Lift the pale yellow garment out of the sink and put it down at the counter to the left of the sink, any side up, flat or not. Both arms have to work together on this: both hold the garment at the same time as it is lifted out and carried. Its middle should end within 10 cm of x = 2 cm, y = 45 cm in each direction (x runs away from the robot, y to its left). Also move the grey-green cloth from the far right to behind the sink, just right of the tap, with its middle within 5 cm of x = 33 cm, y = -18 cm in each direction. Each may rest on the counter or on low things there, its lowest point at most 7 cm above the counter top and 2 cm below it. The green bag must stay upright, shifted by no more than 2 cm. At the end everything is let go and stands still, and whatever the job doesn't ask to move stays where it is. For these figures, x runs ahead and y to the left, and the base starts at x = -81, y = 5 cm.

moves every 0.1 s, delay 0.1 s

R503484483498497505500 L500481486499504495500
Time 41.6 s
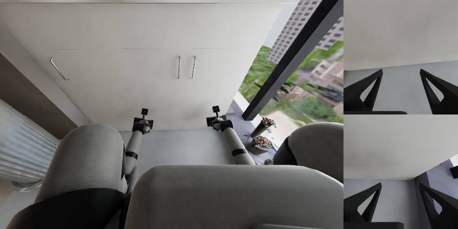C545 R586650387514564576598478501089e577600267 L448654384487565575598522498089e456601265

R507466467497495509500 L499461472499508490500
R512457460497494510500 L494452466499510490500
R509463459496494510500 L495459463497510491500
R503462464496495509500 L501458467497509492500
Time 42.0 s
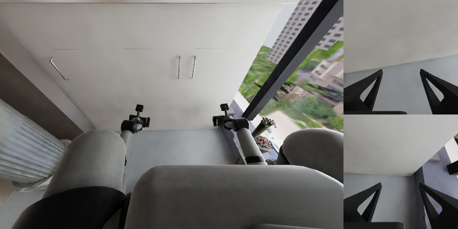C545 R590636375501567574599491507089e584601257 L449637375505565576599508487089e449601256

R502458469497498507500 L501454472499506494500
R499450479498501504500 L503450479500503496500
R497444485499502502500 L504448483
R497440491501504500500 L505446487501500499500
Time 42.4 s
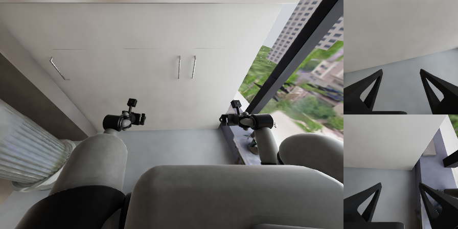C545 R591620362494572570600500508089e588601252 L449617364515566574598500480089e443599250

R499437493502505500500 L503441491
R498437494501505500500 L505440493502499499500
R501438496505502499500 L502440494
R503459497502502499500e510475506 L498461496e481468502
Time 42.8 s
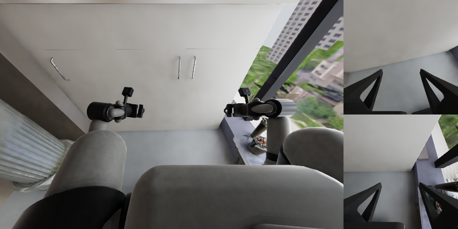C545 R589597359496570571600502504089e588598259 L452596360517565574598497480089e441596253

R506481500498504498500 L496483500502499503500
R499474499499500500500 L500476497
R501472498498502500500 L497478496
R502457500503500499500 L497456501
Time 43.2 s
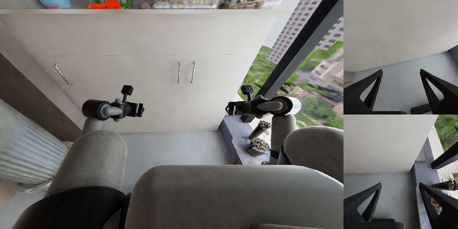C546 R589595360498570571600501502089e589597262 L451594360515564575598499481089e436593254

R499467500501500499500 L498469499
R499478500498502499500 L498481500
R498468501500500500500 L499470500500501500500
R500470500498502500500 L499475498e495464495
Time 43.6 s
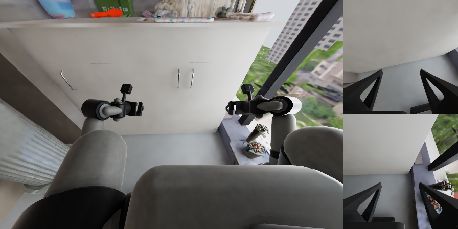C545 R586596357499570572600500501089e585599258 L448596358515564576598500481089e432595252

R502458501502500500500 L498457501
R498467500498501499500 L498470499
R502457501502499499500 L498458500
R499467501500500500500 L499469500
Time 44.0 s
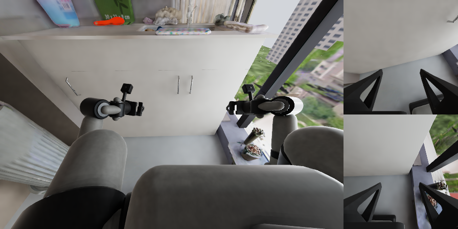C545 R587596359498569572600501502089e587599260 L449594358516564575598499479089e433594253

R500478501497503499500 L497481502e495465489
R499467501500500499500 L498470500500500500500e495464496
R500469500498501500500 L496476497
R503458501502499499500 L497457501
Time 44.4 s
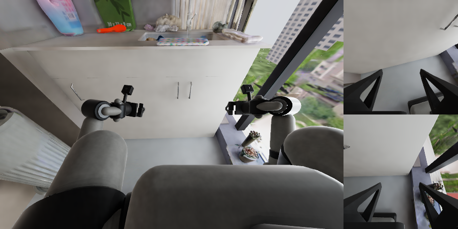C546 R588598360498569572600501502089e588601261 L451597359517564575598498479089e433595252

R499468501500500500500 L498469500
R500479500497502500500 L498482501
R498467501500500500500 L498470500501500501500
R502469501499502499500 L499476498
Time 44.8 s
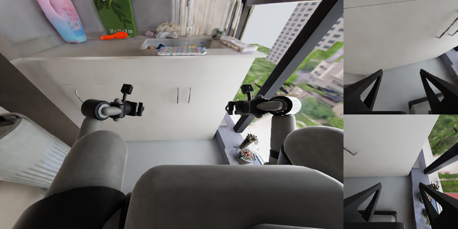C545 R587596359498570572600501502089e587599260 L450595360516563576598500479089e431593253

R503458501502500499500 L498458501
R499467500498501499500 L499469500
R502457501502500499500 L500458501500501500500
R500467501500501499500 L499469500
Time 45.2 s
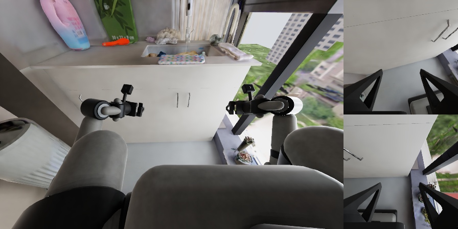C546 R584597357498569572600502501089e583600258 L446596357517564575597500478089e426594250

R501477500497503499500 L498481500
R500466501500500499500 L499470499
R501468500498502499500 L500475498
R502458501502500499500 L499457502
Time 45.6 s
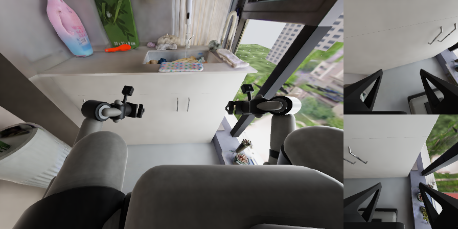C546 R586598357498569572600501501089e585600258 L449598357518564574597500476089e428594250

R499467500498502499500 L498468500
R502457501502499499500 L499458501500500500500
R500467501500500499500 L498470500
R501477501497503499500 L498481501e495465490
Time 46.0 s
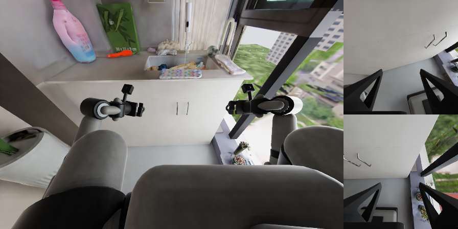C545 R592595357498569572600501501089e591599259 L455594358519564574597499476089e434592252

R500467501500500499500 L498470500
R501470499498502500500 L498476498
R503458501502500499500 L497457501501500501500
R500468501500500499500 L498469500
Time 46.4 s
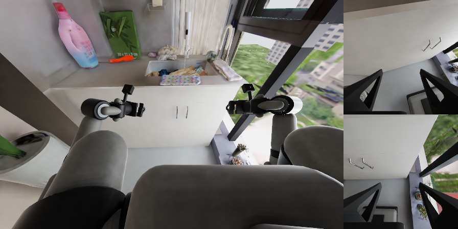C545 R591596358499569572600501501089e590599259 L454596358520564574597499475089e431592252

R500480500497502499500 L498483500
R500467501500500499500 L499470500
R502469500498502500500 L499476498
R503458501502500499500 L498456502501501500500
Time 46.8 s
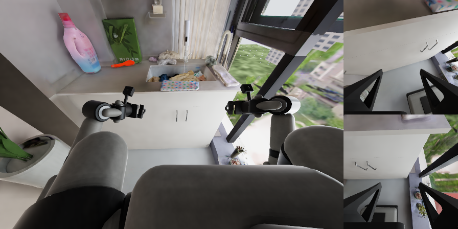C544 R591599359498570572600501501089e590601260 L455600359520565574597499475089e432594251

R499467500498502499500 L498468501
R501457501502500499500 L499459500
R501467501500501499500 L500471500
R500478500497502499500 L499482500
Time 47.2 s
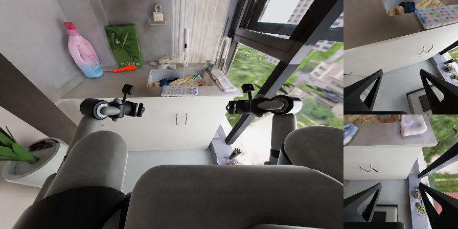C546 R589596359498569572600501501089e588599260 L453596359521564574596500473089e428591252

R500467503500501499500 L498470501500500501500
R502470502499502500500 L499477498
R503459503501501499500 L500460503500501500500
R501469502499502499500 L499472501
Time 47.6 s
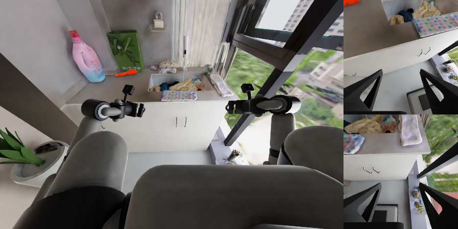C545 R588595361499569572600501501089e587597263 L452595361520564575596500474089e428589253

R503462513502503499500 L501468506500504500500
R504456523505504499500 L502464510500507500500
R505460527507503499500 L501468511500507501500
R503474522507502499500 L501479510500506501500e484472510
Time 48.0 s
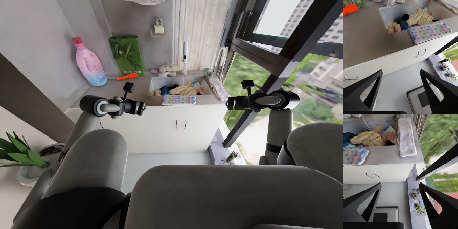C545 R588589369501566575600500499089e585597270 L452591366526563573594500467089e424586258

R504489516504502500500 L500493506499504500500e486477504
R504493512503502500500e492497506 L499495506500503500500
R503492511503502499500e490498507 L499493505500503501500
R499491509503501500500 L500494504
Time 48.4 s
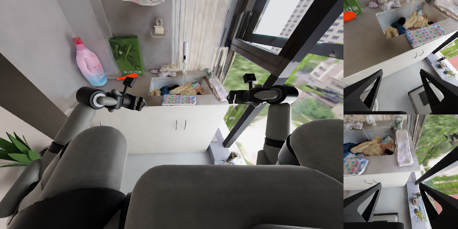C545 R590586375504562578600500495089e585595274 L453588368530564571592500461089e419579261

R498492508503500500500 L499495504500502500500
R501492508503501499500 L499497504e494487500
R501494508 L499496504500502500500
R501494508502501500500 L498495504
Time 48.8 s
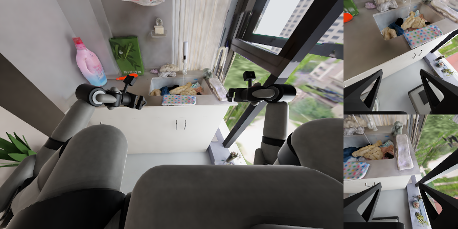C545 R589584378504559580600500495089e583595275 L454587369533564569591499458089e417576262

R502493506e492498503 L497496503
R501496503e493499502 L499498502
R498497501 L499499501
R497496501 L498499501
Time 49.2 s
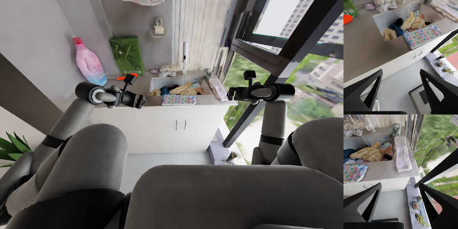C545 R591584380505558581600500493089e582595277 L454586370533564569590500457089e416574263

R497496501 L498498501
R497495501 L498498501
R498496500 L498498501
R499497500 L499499501
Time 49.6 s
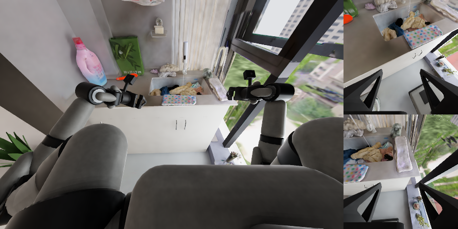C545 R590583380505558581600500494089e582595277 L454586370533564569590500457089e416574263

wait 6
B505500500
B510500500
B515500500
B518500501
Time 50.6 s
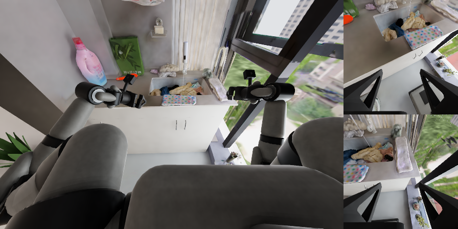C545 R590583380505558581600500494089e582595278 L454586371533564569590500457089e416574263

B519500501
B519500501
B519499501
B519499501
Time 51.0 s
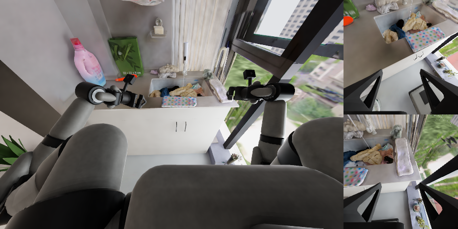C545 R590584377505558581600500494089e582596274 L453587367533564570591500458089e416575259

B519499500
B519499501
B519499501
B519499501
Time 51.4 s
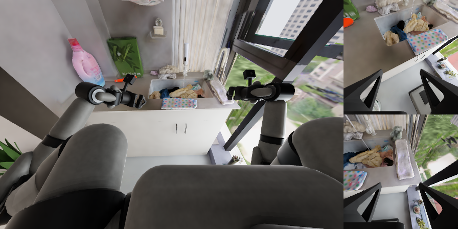C546 R592586376504558581600500495089e584598273 L455589364532564570591500458089e418577257

B519499501
B519499501
B519499501
B519499501
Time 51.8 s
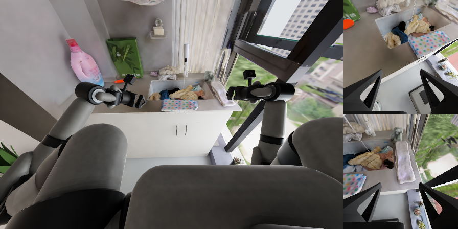C545 R593588376504558581600500494089e586599273 L457591366532564570591500458089e420578258

B519499502
B519499502
B519499501
B519499501
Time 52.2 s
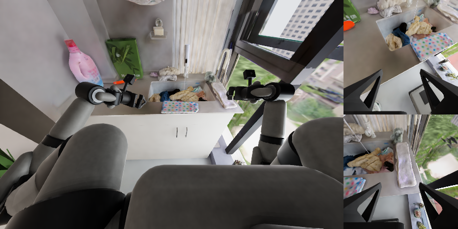C546 R590586376504558581600500494089e582598273 L453589366533564570591500458089e416577258

B519499501
B519498501
B520498501
B520498501
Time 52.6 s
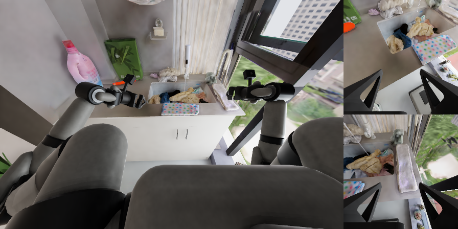C545 R592583374505558581600500494089e583595272 L455586365533564569590500457089e417574258

B520499501
B519499501
B519499501
B519499502
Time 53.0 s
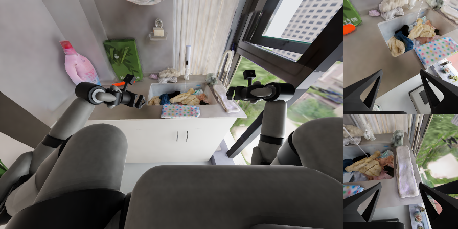C545 R591585376505558581600500494089e583597273 L454588366533564569590500457089e417576259

B519499502
B519499501
B519499501
B519499501
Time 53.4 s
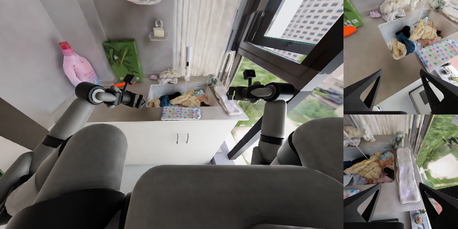C545 R587585378504558581600500495089e580597275 L451588367532564570591500458089e414576259

B519499501
B519499501
B519499501
B519499501
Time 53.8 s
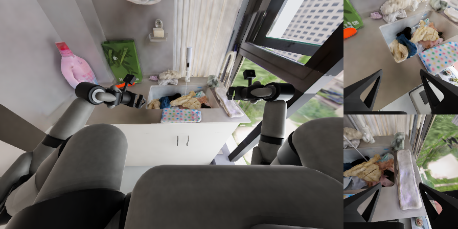C546 R595586377505558581600500494089e586598274 L458589368533564569590500457089e420577260

B519499501
B519499502
B519499502
B519498501
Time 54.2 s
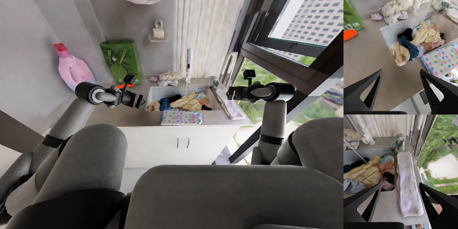C546 R593584374505558581600500494089e585596271 L457587364533564569590500457089e419575257

B519498501
B519498501
B519499501
B519499501
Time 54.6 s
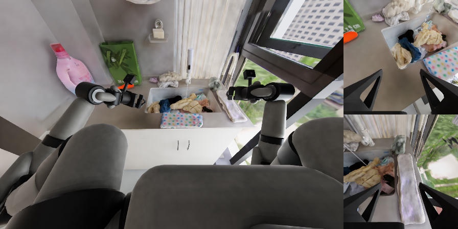C545 R588585373505558581600500494089e579597270 L451588364533564569590500457089e413576256

B519499501
B520499501
B520499501
B520499502
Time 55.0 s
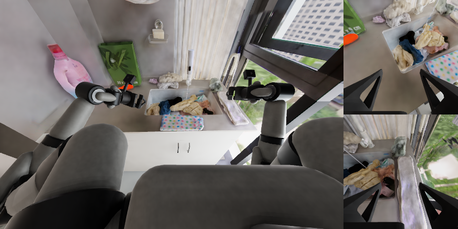C545 R591585378504558581600500495089e583597275 L454588367532564570591500458089e417575259

B519499502
B519499501
B519499501
B519499501
